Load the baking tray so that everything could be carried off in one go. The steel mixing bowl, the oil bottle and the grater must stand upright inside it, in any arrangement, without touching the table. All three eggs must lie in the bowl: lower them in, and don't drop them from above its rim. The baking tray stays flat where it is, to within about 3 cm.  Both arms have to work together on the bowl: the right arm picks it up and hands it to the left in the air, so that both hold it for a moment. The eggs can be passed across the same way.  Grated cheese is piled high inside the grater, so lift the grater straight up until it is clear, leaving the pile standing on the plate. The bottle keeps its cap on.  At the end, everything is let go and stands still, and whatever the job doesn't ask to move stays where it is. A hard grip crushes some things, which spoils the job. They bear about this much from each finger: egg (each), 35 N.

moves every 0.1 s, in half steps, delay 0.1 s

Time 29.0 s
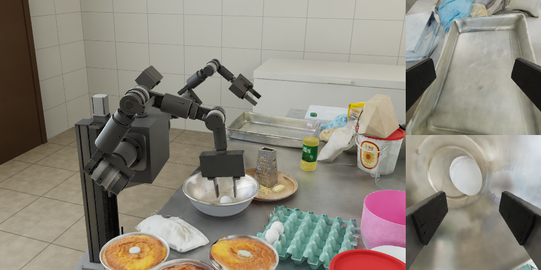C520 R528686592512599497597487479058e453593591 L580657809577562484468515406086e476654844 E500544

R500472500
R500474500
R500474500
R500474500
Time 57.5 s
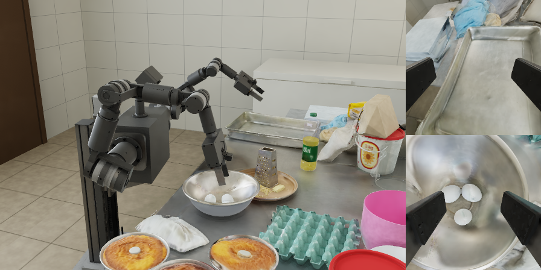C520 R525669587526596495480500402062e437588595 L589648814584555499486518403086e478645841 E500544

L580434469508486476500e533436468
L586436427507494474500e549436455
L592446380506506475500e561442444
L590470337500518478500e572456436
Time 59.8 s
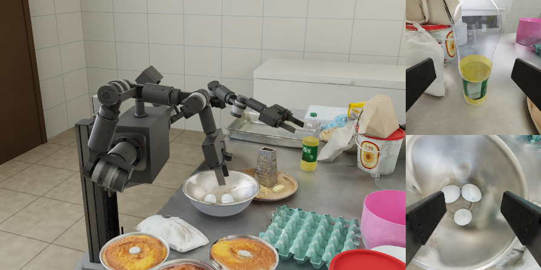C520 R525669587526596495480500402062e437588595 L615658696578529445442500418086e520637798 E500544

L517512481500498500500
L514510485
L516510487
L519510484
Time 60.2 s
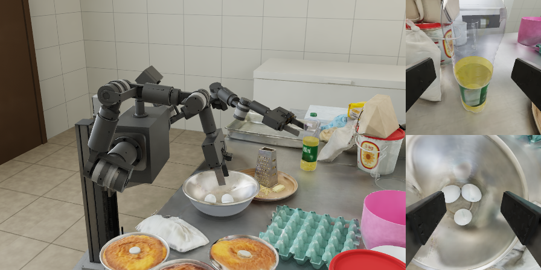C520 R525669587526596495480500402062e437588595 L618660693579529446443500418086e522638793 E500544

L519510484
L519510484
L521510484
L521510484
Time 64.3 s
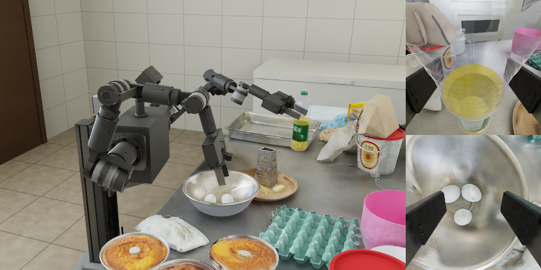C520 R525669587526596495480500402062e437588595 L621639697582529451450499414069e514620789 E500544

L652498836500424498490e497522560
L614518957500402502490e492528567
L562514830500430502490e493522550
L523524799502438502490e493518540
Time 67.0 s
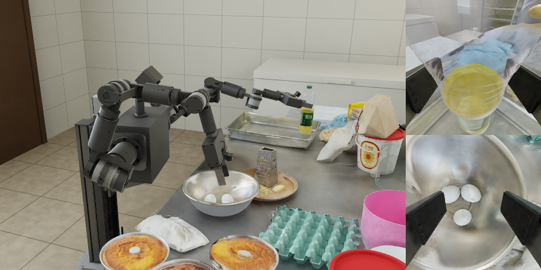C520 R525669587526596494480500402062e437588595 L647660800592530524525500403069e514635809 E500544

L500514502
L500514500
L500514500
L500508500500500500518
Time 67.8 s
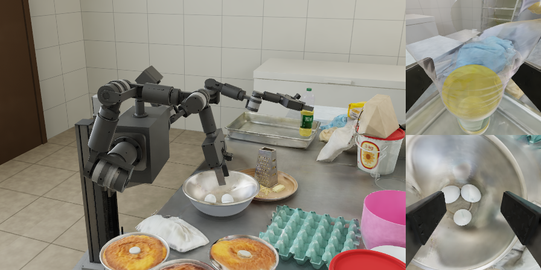C520 R525669587526596494480500402062e437588595 L648663799593529524525500403086e514636810 E500544

hold
L492494499
L483486497
L481482495
L479482496
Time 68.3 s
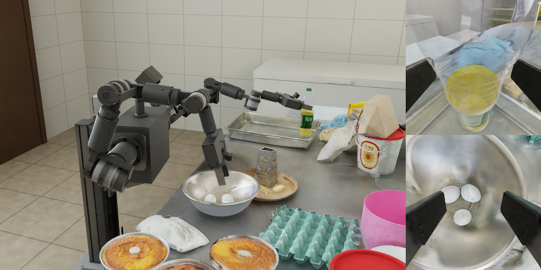C520 R525669587526596494480500402062e437588595 L645660799593529524525500403086e513635811 E500544

L483484495
L487480496
L487478498
L487476498
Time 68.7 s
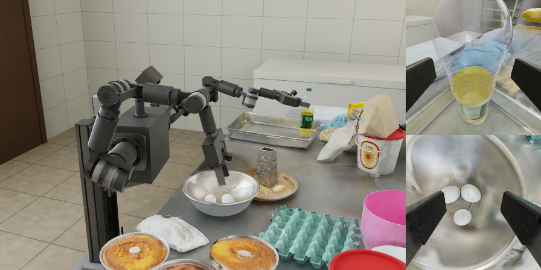C520 R525669587526596494480500402062e437588595 L642656798593529524525500403086e511633812 E500544

L489476496
L489476496
L487476498
L487476498
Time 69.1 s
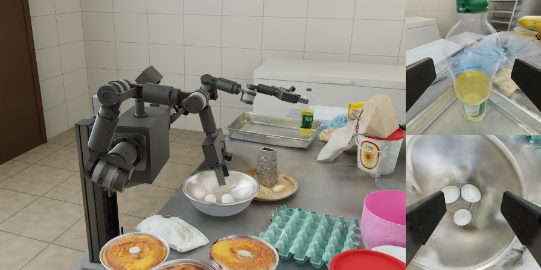C520 R525669587526596494480500402062e437588595 L639651797593529524525500403086e509631813 E500544

L494486499
L493486497
L489478498
L487476496
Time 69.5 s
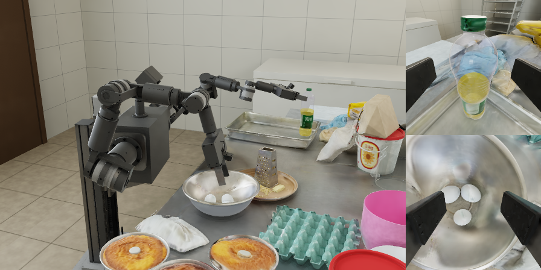C520 R525669587526596494480500402062e437588595 L637647797593529524525500403086e508629813 E500544

L487476496
L487476498
L487476498
L489476496
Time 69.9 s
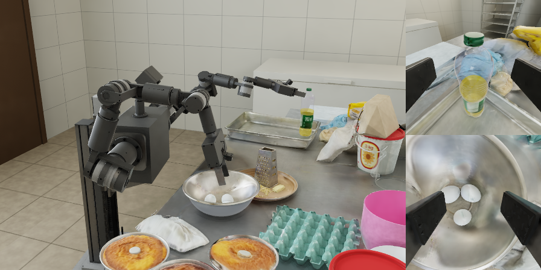C520 R525669587526596494480500402062e437588595 L634641797593529524525500403086e506626814 E500544

L493486497
L498496498
hold
hold
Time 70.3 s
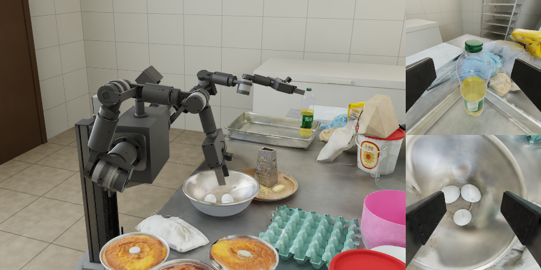C520 R525669587526596494480500402062e437588595 L633639796593529524525500403086e505624813 E500544

hold
L500496478498504500500e501496496
L496482413498516500500e504482477
L485468330496530501500e506462452
L464462257496542503500e505448428
L432470203499550506500e504442408
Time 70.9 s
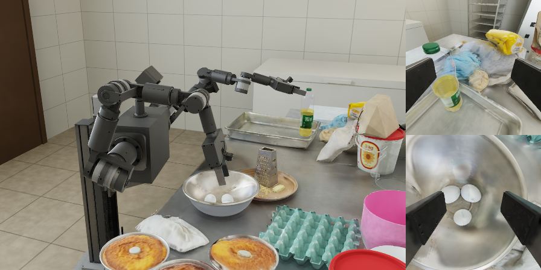C520 R525669587526596494480500402062e437588595 L630633763595531504505497400086e506618803 E500544

L393492178500556510500e495440393
L354522177505558515500e483442385
L408524319504532509500e489468431
L393540336506532511500e484474432
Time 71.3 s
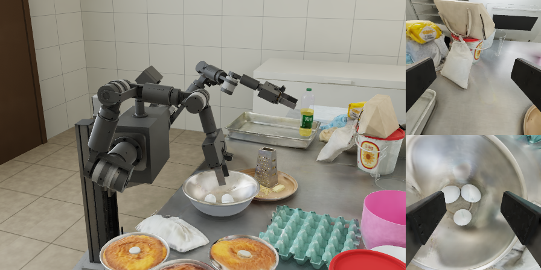C520 R525669586526596494480500402062e437588595 L607634703587538470469497405086e504607782 E500544

L331576281512544520500e472468402
L307598287516544521500e466472392
L329600344515536518500e467482410
L368584398513526514500e474490434
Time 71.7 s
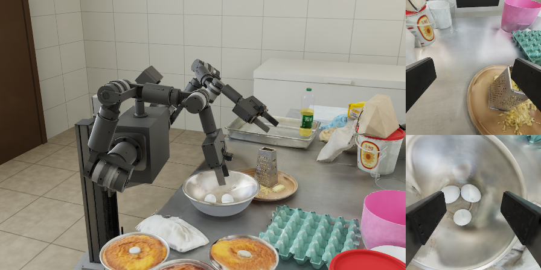C520 R525669586526596494480500402062e437588595 L571653662569554451442500418086e499602766 E500544

L421552447508514509500e483496460
L472520481503504504500e493500485
L495504497
hold
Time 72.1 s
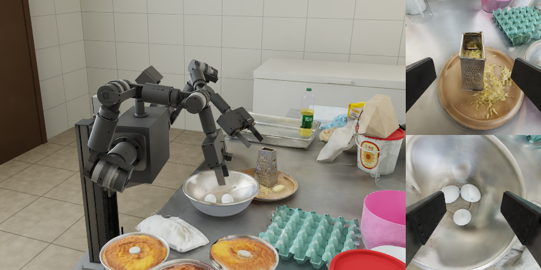C520 R525669586526596494480500402062e437588595 L561660655564558449438500422086e496601759 E500544

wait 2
L509508492500502500494
L516514487500502500494
L518516487500500502488
L518518487502500502488
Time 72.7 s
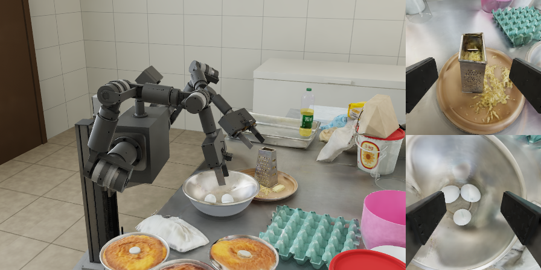C520 R525669586526596494480500402062e437588595 L563661653563558449437500422075e498603757 E500544

L516518487502500500493
L516518487
L518516487
L516518487
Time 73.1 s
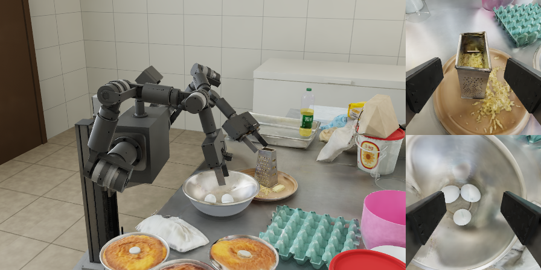C520 R525669586526596494480500402062e437588595 L567665651563559449437500422069e500606753 E500544

L516518485
L518518485
L516518487
L516518487
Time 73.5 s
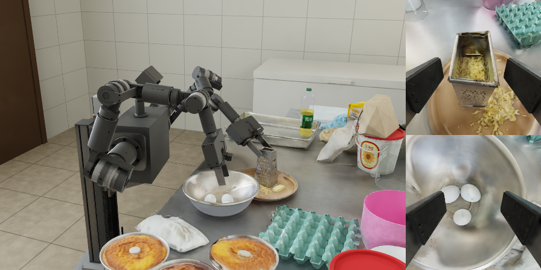C520 R525669586526596494480500402062e437588595 L571669648563559449437500422069e502609750 E500544

L516516487
L507510493500500500494
L500504498500500500494e509508502
L500498500500500500488e509506504
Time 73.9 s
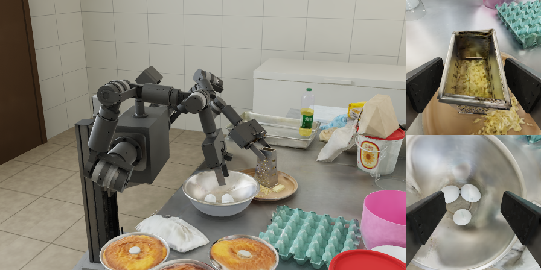C520 R525669586526596494480500402062e437588595 L573671646563559449437501422064e503611748 E500544

L500500498498500500488
L500500500498500500488
L500500500500500500488
L500500500500500500488
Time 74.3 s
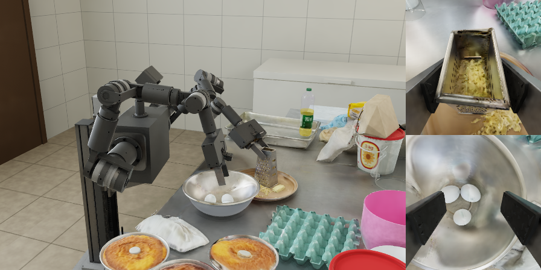C520 R525669586526596494480500402062e437588595 L573671646563559449437500422046e504611748 E500544

L500500500500500500488
L500500500500500500494
L500502500500500500494
L500488500500500500494
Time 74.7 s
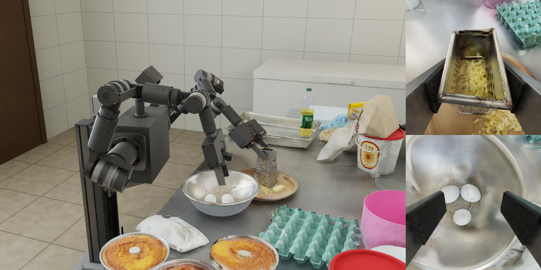C520 R525669586526596494480500402062e437588595 L573671646563559449437500422046e504611748 E500544

L500476500500500500504
L500474500
L500474500
L500474500
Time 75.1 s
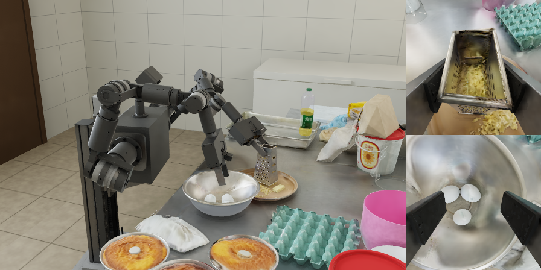C520 R525669586526596494480500402062e437588595 L573666646563559449437500422046e504611748 E500544

L500474500
L500474500
L500474500
L500474500
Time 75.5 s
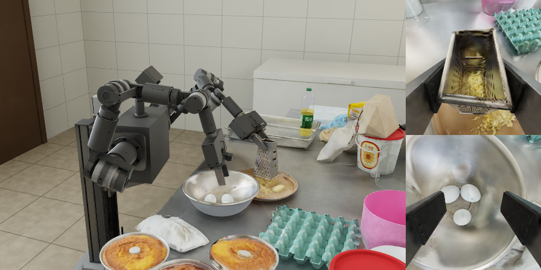C520 R525669586526596494480500402062e437588595 L573660646563559449437500422046e503610749 E500544

L500474500
L500474500
L500474500
L500474500e506506499
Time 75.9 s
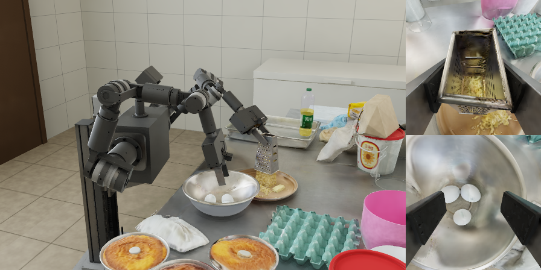C520 R525669586526596494480500402062e437588595 L573654646563559449437500422046e503610749 E500544

L500474500e504506499
L500474498
L500474498
L500474500
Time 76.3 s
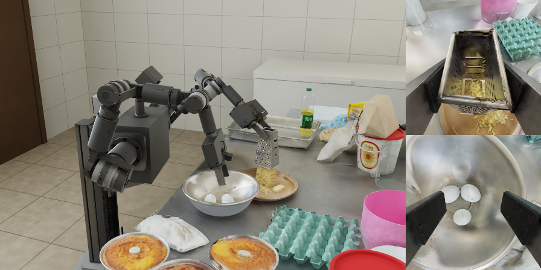C520 R525669586526596494480500402062e437588595 L573648646563559449437500422046e503610748 E500544

L498474500
L498474500
L500474500
L500474500
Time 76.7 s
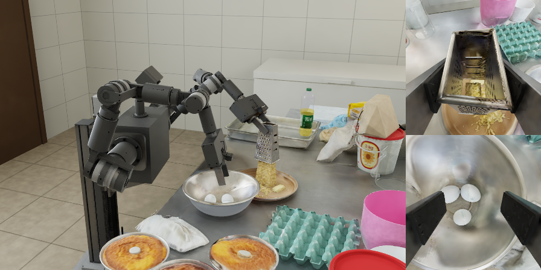C520 R525669586526596494480500402062e437588595 L573642646563559449437500422046e502610747 E500544

L500486500
hold
hold
hold
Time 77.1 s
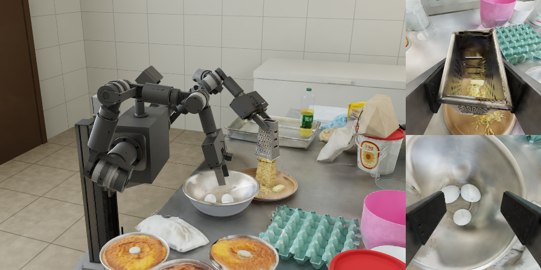C520 R525669586526596494480500402062e437588595 L573640646563559449437500422046e502610748 E500544

L507498507e505502505
L532488531498500500500e516504521
L565476565496498501500e529508546
L594472601494494501500e541516568
L616478633492492499500e546524587
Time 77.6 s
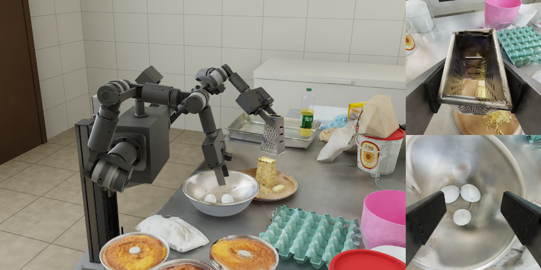C520 R525669586526596494480500402062e437588595 L585635659563558449438498422046e507613756 E500544

L631488669494488499500e547532603
L636506699496486501500e543544610
L632524722496484501500e536554617
L619546738498482500500e524560620
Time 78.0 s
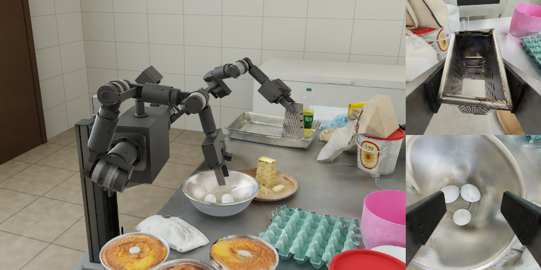C520 R525669586526596494480500402062e437588595 L613636700568555453445496417046e515621778 E500544

L600564746500480502500e511564616
L576572738503480504500e501564604
L551576712505484503500e492558589
L532570683505484503500e485548576
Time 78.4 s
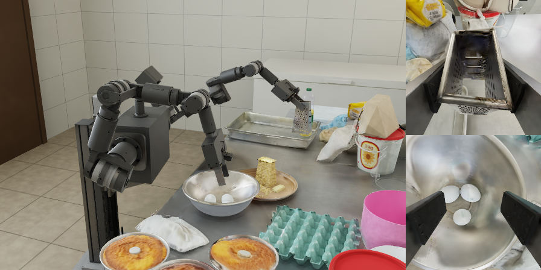C520 R525669586526596494480500402062e437588595 L630650750573557463456498410046e517633799 E500544

L517556639504488501500e486536555
L507534580502494502500e492522532
L501512530e498510511
L501502504
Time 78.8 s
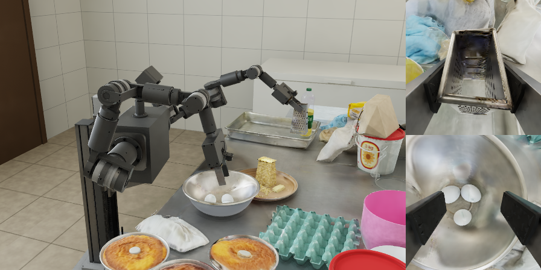C520 R525669587526596494480500402062e437588595 L632658770574559469462499407046e515639809 E500544

hold
hold
hold
L500514500
L500526500
